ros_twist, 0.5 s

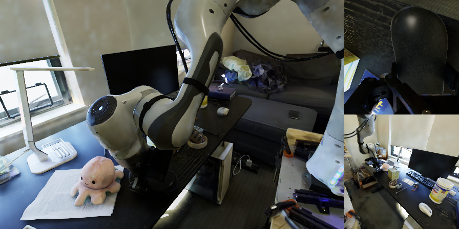R 490 281 61, 6 -40 -92, -23 89 -40, 65. Camera 172 612 519, 50 -74 -44, -84 -54 -5

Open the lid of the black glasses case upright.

twist: {linear: {x: -0.003, y: 0.014, z: 0.011}, angular: {x: -0.41, y: -0.08, z: 0.01}}
gripper: {position: 0.025}
